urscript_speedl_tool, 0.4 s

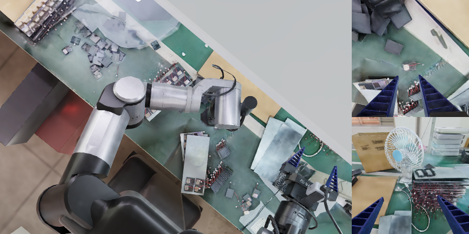R 415 988 -116, 51 25 82, 85 -2 -52, 103. L 150 1180 -15, 4 99 -15, 100 -3 1, 40. Camera 1228, 0 100 1, 100 0 0

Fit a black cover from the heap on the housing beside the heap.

speedl(in_tool([0.000, 0.000, 0.000, 0.00, 0.00, 0.00]), a=5) # right
rq_move(0) # right
speedl(in_tool([0.027, -0.086, -0.055, -0.16, 0.71, 0.67]), a=5) # left
rq_move(174) # left
